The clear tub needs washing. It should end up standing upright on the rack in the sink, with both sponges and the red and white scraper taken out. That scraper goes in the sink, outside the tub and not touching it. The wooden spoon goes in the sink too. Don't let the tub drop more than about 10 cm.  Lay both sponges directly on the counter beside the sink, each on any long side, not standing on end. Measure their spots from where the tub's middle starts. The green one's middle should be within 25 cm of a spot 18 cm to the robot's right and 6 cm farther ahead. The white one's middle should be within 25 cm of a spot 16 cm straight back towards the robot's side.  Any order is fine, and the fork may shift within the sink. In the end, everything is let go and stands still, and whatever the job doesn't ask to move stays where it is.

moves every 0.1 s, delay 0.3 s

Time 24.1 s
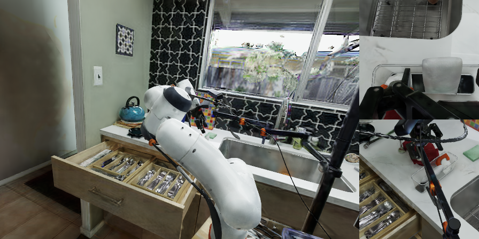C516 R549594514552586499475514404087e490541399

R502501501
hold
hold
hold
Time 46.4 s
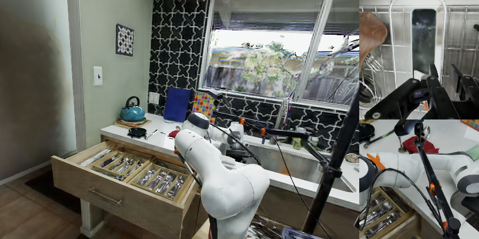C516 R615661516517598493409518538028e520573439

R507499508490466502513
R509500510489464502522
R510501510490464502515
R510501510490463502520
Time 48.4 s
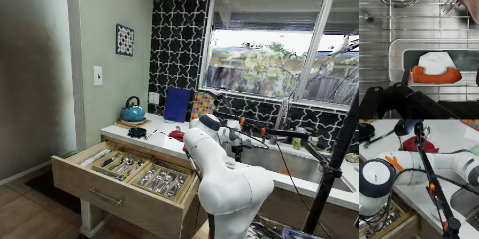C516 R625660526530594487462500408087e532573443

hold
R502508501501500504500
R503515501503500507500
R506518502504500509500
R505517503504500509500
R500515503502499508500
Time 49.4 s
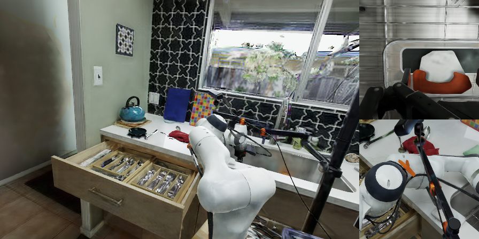C516 R626669526515599493462499407087e540573444

R501512501501499506500
R500507500501500504500
R500502501
R500500501500500500460
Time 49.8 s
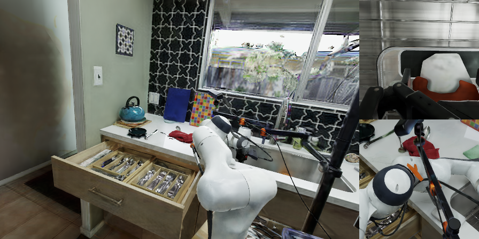C516 R627675526507600496464499407087e544574445

R499501500500499500460
R500501500500500500460
R501501500500500500460
R501501500500500500460
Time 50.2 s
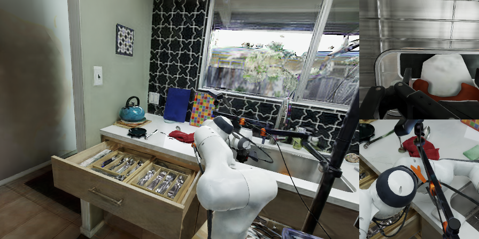C516 R627675527505600496464499407076e545574445

R501501500500500500460
R501494500499500498460
R501488500498500496490
R499479500496500492490
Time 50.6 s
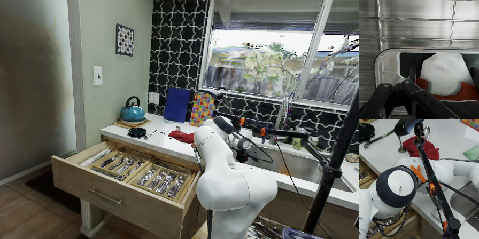C516 R627675526505600496464499407073e545574445

R497475500495500489490
R498476499495501488490
R499480498496501489490
R504482496496501489490
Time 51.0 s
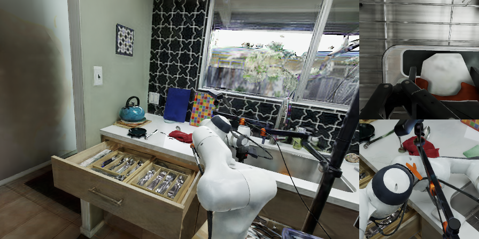C516 R628670527513599493464498407073e542574445

R505480497496502488490
R508484496497501491490
R511490495498501495490
R528495489499501497490
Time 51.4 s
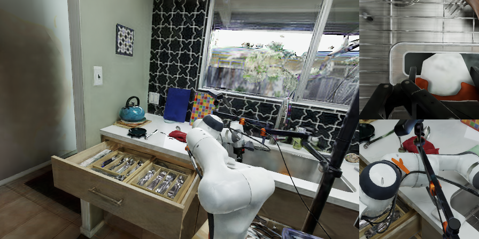C516 R628660526531594487462499407073e535574444

R539497488499500497490
R541502488498500497490
R537505489498500497490
R524511494500499499490
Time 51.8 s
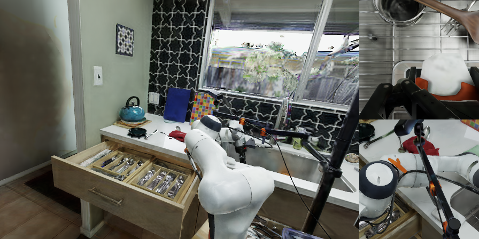C516 R638658523537592485462500408073e536576444

R515516496501499502490
R506522499502500504490
R505525500502500505490
R503523502502500504490e514501501
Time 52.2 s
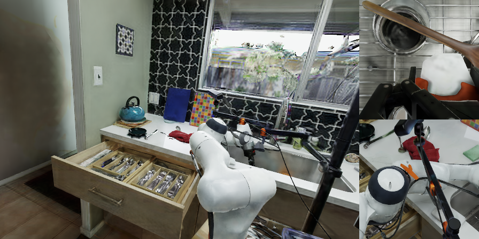C516 R649663519537591484462499408073e543579445

R501518502502500503490
R499513502
R498512501501500502490
R500508501
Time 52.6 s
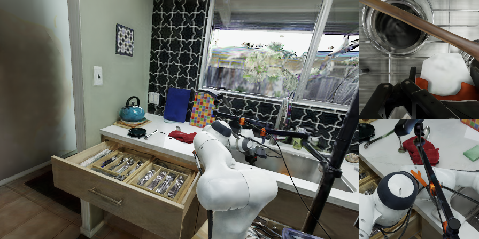C516 R651672519532594486462499408073e547581446

R501503501
R500498502
R499498502
hold
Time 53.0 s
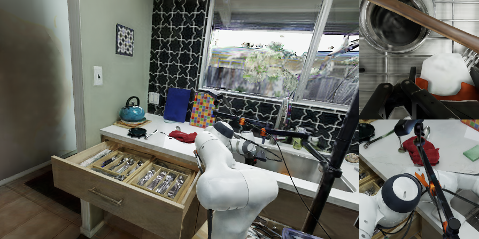C516 R651676518530594487461500408073e549581446

hold
hold
hold
hold
hold
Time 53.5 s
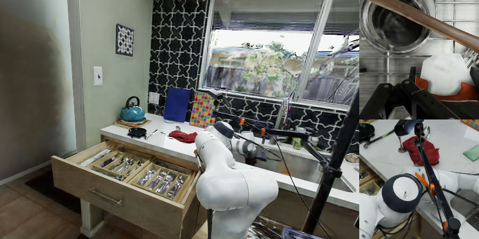C516 R650676519530594487462500408073e549581446

R500500500500500500515
R500499500500500500514
R499499500500500500515
R499499500500500500510
R500490499
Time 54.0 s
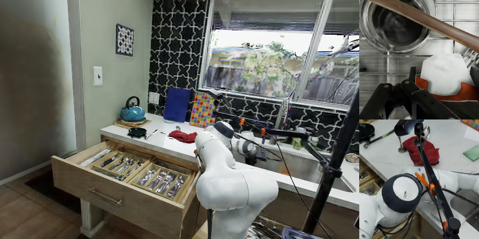C516 R650676519530594487462500408078e549581446

R500480500
R499477499500500497500
R498483499501500494500
R497484497503500490500e473492497
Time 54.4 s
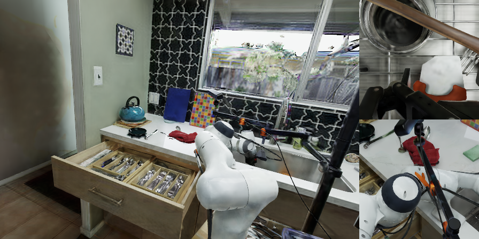C516 R651672519531594487462500408087e548580446

R497478497504499488500e466490496
R489465496505499489500
R482460497506499490500
R469459500506499491500
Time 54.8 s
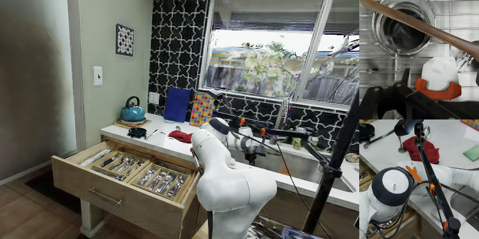C516 R650664519542590491463508408087e539575444

R462461501506498491500
R463466502505498493500
R469471500504498496500
R480479499503499498500
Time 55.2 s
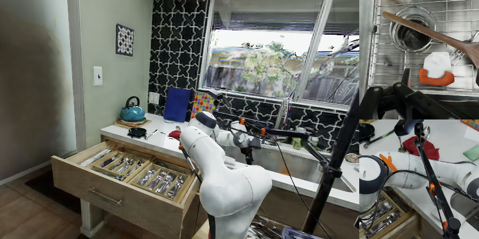C516 R639647520553585499467520408087e523569439

R487483500503499499500
R494493499
R498498500
hold
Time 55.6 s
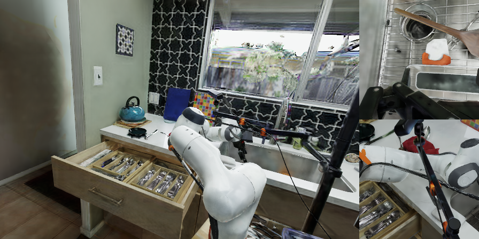C516 R629637520557582504470526408087e511566434

R502499501
hold
hold
hold
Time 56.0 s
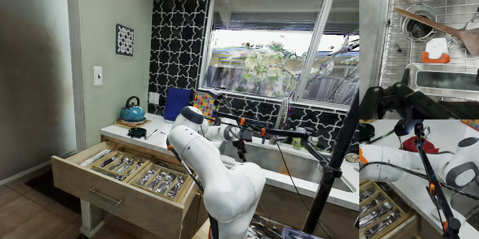C516 R628637520557582504470526408087e510565433

hold
hold
hold
hold
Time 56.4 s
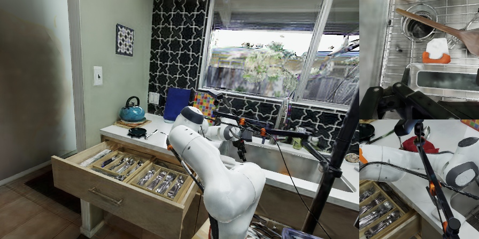C516 R628637520557582505470526408087e510565433

hold
hold
hold
hold
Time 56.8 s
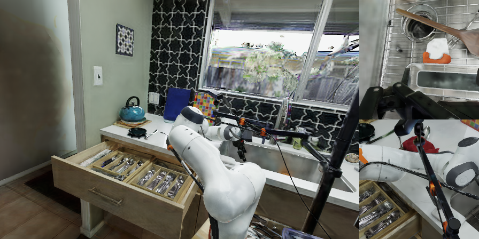C516 R628637520557582505470526408087e510565433

hold
hold
hold
hold
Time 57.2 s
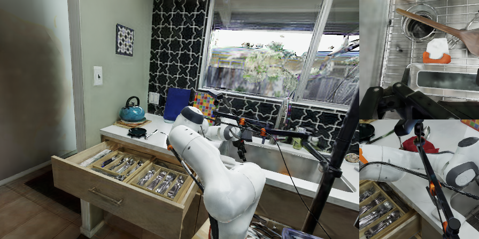C516 R628637520557582505470526408087e510565433

done
